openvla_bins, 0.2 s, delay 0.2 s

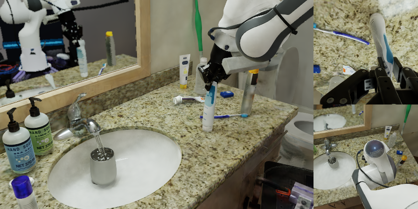R 177 -60 914, -15 68 72, -91 18 -37, 19. Camera 527, 0 -89 -45

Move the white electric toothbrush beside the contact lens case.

128 128 128 128 127 128 1
